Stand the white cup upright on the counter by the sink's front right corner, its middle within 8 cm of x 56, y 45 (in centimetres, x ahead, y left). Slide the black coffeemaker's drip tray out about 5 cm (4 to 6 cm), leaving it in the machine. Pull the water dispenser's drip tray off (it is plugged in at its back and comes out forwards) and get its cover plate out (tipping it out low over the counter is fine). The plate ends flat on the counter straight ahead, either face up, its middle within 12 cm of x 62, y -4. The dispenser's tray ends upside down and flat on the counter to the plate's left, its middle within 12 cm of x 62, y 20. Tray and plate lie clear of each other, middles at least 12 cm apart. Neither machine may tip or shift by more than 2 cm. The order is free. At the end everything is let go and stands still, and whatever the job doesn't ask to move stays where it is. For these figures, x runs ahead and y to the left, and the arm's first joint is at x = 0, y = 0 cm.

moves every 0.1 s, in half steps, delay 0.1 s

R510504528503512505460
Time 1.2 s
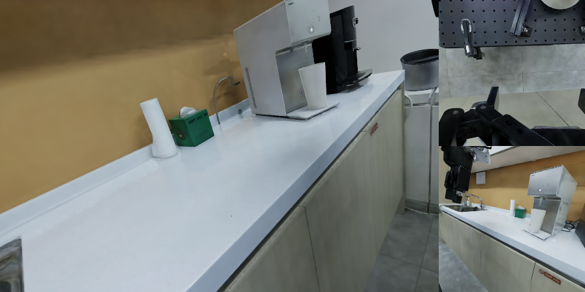C518 R603520355511597480424495436083e642428262

R518508555508522510460
R528510580512532516460
R535512593512538518466
R533510597512540518476
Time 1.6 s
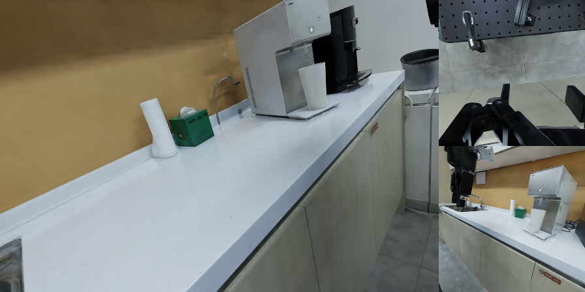C518 R605521362504599484419494442056e641427263

R531510598510542518485
R530510600510542518495
R530510600510542518500
R530510602512540518500
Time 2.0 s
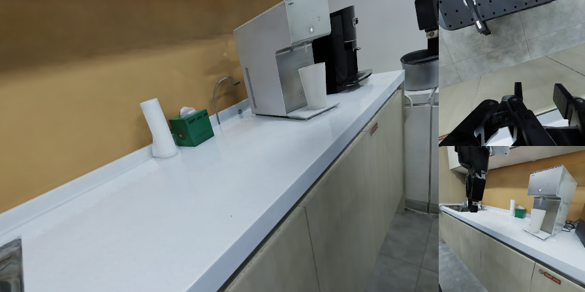C518 R611523377490599492409488460037e639425269

R530512602512540518500
R532512601510540518500
R534512601510542518500
R535512603510542516500
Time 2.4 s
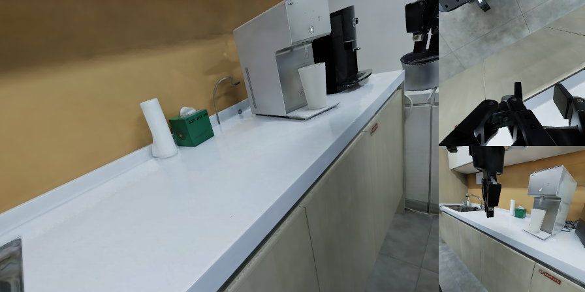C518 R615525391480598502405480477037e636422277

R535512603510540516500
R533512603512540516500
R531512606512540516500
R531512606512538516500
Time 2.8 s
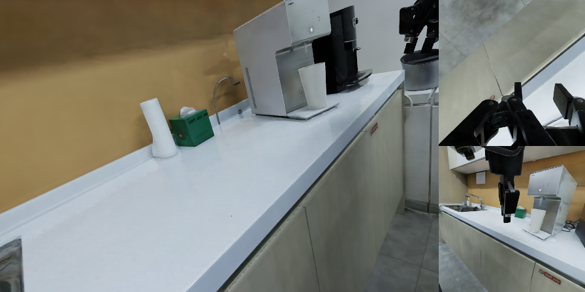C518 R620527405472595513404473495037e634421286

R533512605512538518500
R535514605512536516500
R538514606514534515500
R538514606513534514500
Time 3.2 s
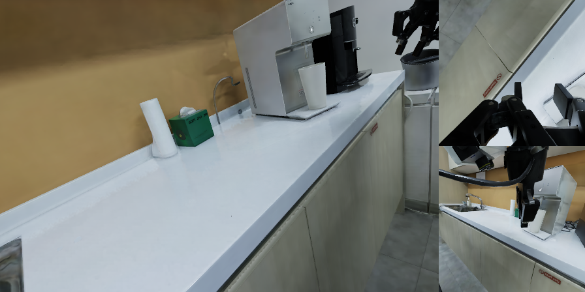C518 R625528419466591525408462513037e630420296

R538514608513534514500
R540516608513534514500
R540516610513534514500
R542518610513534514500
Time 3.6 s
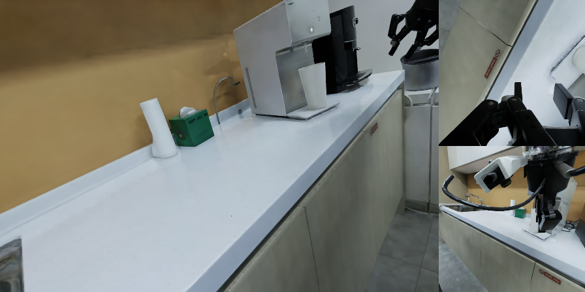C518 R629530432463585538417452527037e624421307

R543518611513534514500
R542520610513532514500
R544522609514532515500
R544524607514530519500
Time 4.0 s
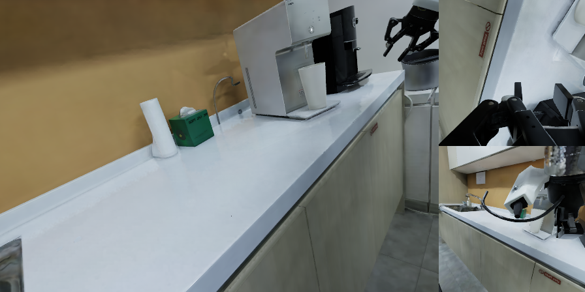C518 R634532447464578551428442539037e617425320

R539526606513528524500
R538528606514526526500
R538530606514524528500
R536530607517524529500
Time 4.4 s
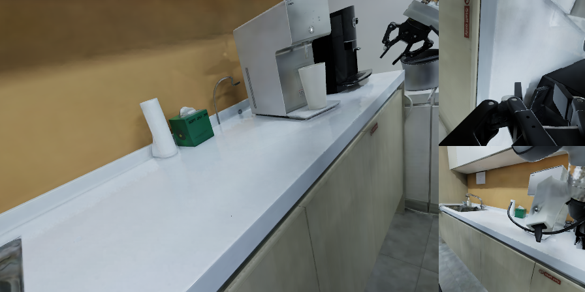C518 R639535460463570561444430545037e613432333

R536532607517522531500
R534532601517522531500
R530530592516518527500
R526526580513514524500
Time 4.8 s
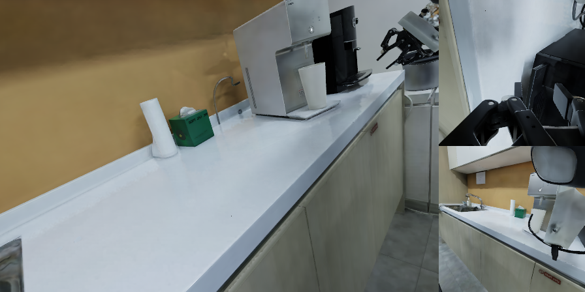C518 R644539473461558571462419546037e613439344

R517516558509508514500
R513510548509508512500
R509506543509508512500
R509504539507508513500
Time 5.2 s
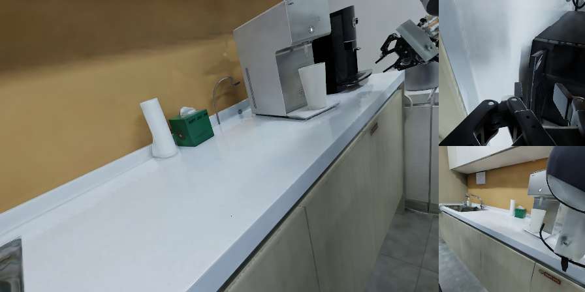C518 R646542480462553576470415544037e614445350

R508506535507506513500
R509506531506504511500
R508506529505504511500
R508506529505506511500
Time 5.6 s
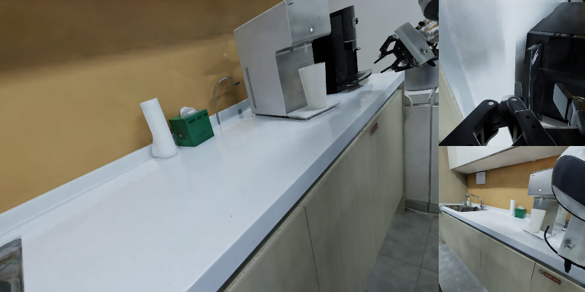C518 R648543483462549578475413543037e615448352

R506506529505506511500
R503504524504504509500
R502504518502502508500
R501502512502502508500
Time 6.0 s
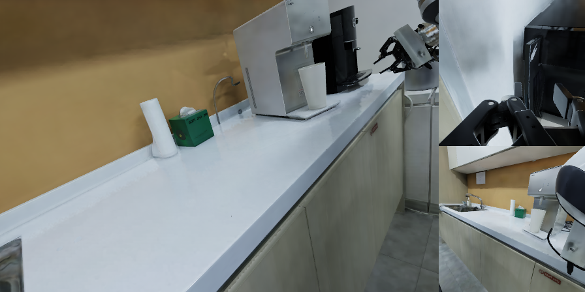C518 R648543486462547579478412542037e616449354

R500500510501500506500
R500498508501500506500
R500498508
R501500506
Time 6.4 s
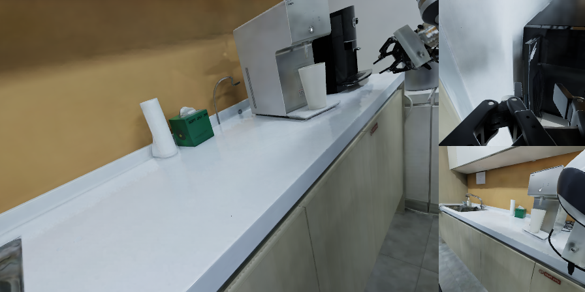C518 R648543486461547580479412542037e616450354

R501502504
hold
hold
hold
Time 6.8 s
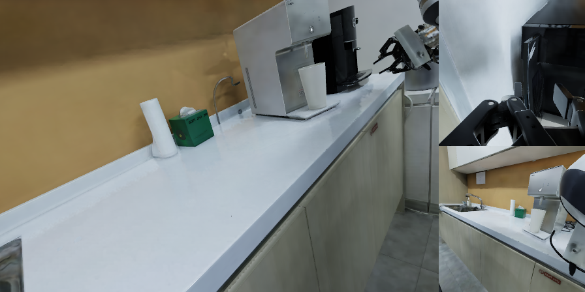C518 R649544487461546580480411541037e617451355

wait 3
R486512521
R474526542
R464540561
R464548569
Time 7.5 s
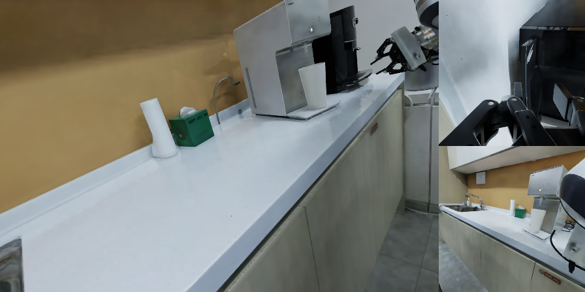C518 R645545491459545580481411540037e616453357

R478544558
R485538554
R492530547
R495524544
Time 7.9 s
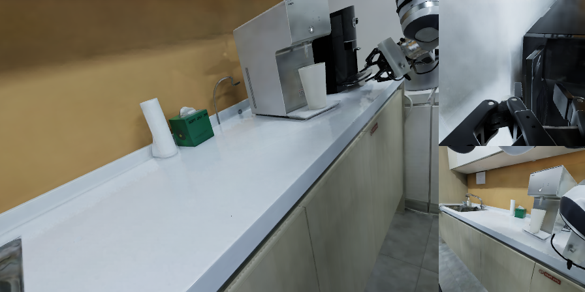C518 R640551498459545579481411541037e615460361

R497518535
R499516531
R500514527
R499514525
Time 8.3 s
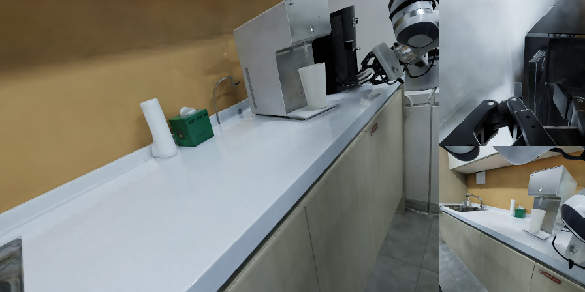C518 R639553502459545579481411541037e615464363

R499514525
R499514523
R499514523
R500510518
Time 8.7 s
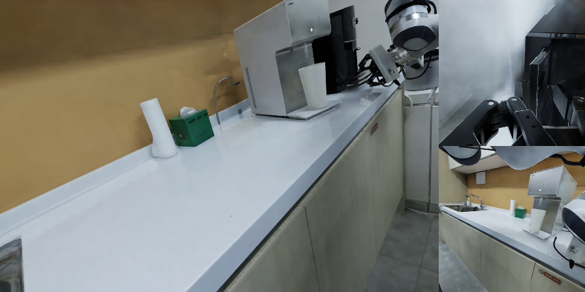C518 R638554505459545579481411541037e615467364

R503508514
R504504509
R505502505
R507502505
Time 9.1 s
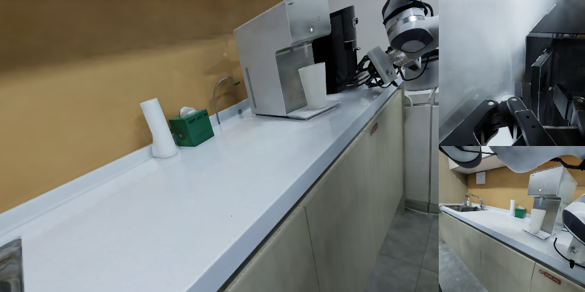C518 R637555506459545579481411541037e615468365

R507502503
R505502503
hold
hold
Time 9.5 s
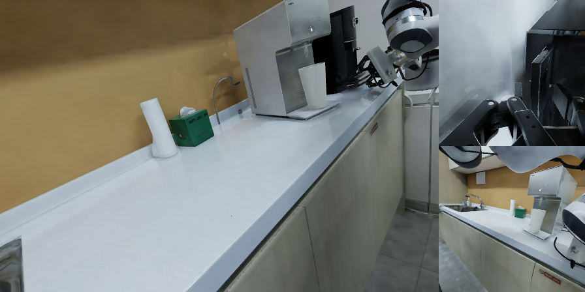C518 R638555506461546580480411541037e615468365

R500502500500498500464
R500502498500498500464
R500500498500498500467
R498500498500498500477
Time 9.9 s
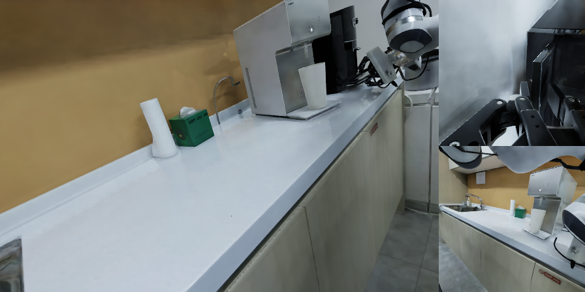C518 R638555506461546580480411542019e615469365

R498500498500498500482
R498500498500498500482
R510500488500498500482
R521500475
R530500467
R536500459
R541500454
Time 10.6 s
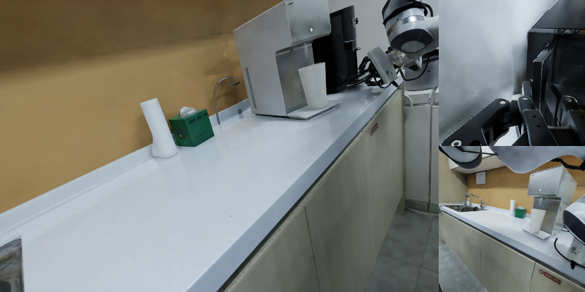C518 R638555506460545580481411541019e615469365

R540500457
R539500455
R540500457
R541500454
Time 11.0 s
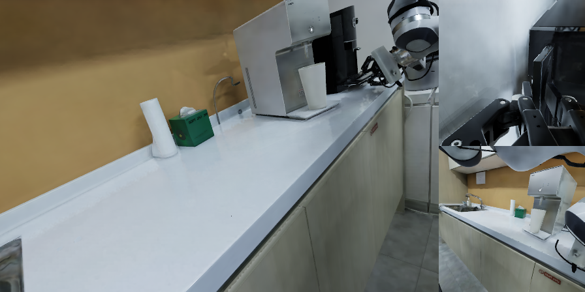C518 R640555504459545579481411541019e616468365

R543500454
R543500452
R542500456
R536500459
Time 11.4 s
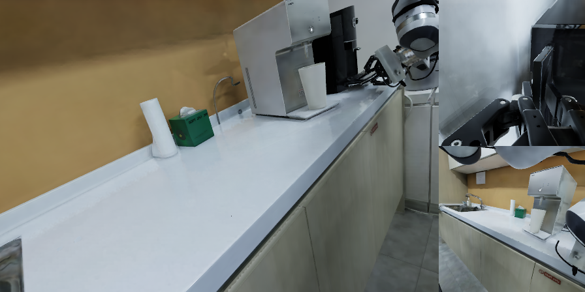C518 R642555502459544580481410540019e617466364

R533500464
R530500467
R530500467
R528500467
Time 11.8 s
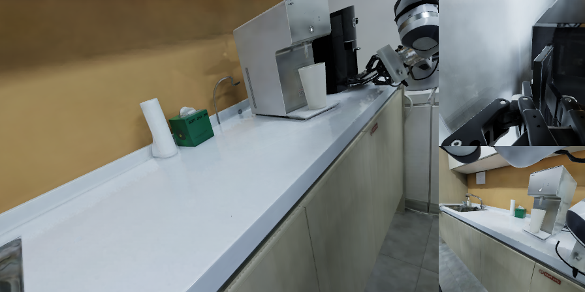C518 R643555501459544580481410540019e617465364

R526500470
R520500477
R511500485
R503500493
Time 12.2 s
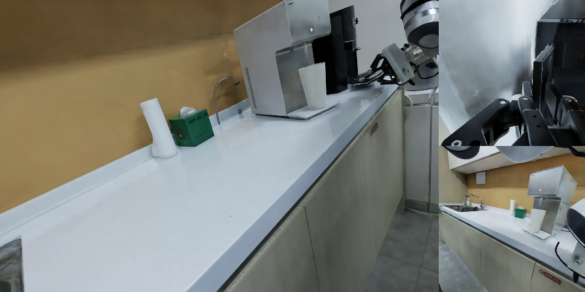C518 R647555498460545580480411541019e618463363

hold
R495500503
R493500504
R493500504
R493500504
R493500504
R493500504
R493500504
R493500504
R493498504500500500518
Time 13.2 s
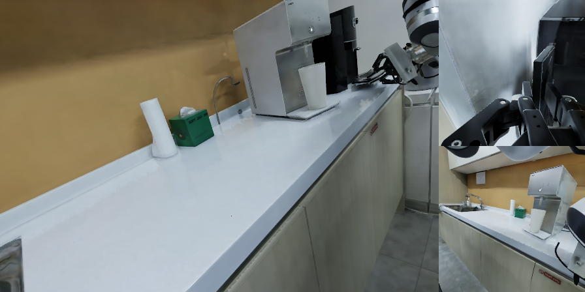C518 R647555497461546580480411541019e618463363

R493498504500500500518
R493498504500500502518
R495500503500500502509
R497502503
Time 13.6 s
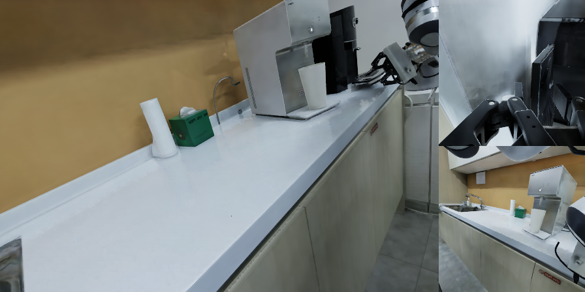C518 R646555497460546579480411542037e618463363

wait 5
R509490484
R521478465
R516470443497502507500
R508460423493502514500
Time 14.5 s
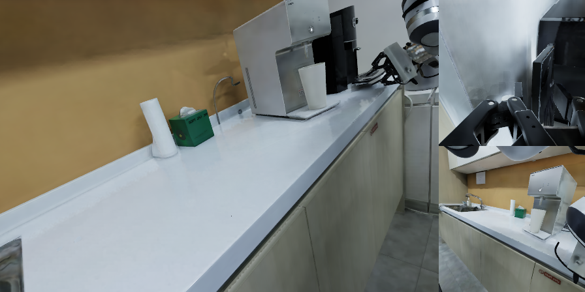C518 R648555496461547580481411542037e618461361

R482454408487504525500
R463450397481506537500
R448450393477508544500
R439452388475510546500
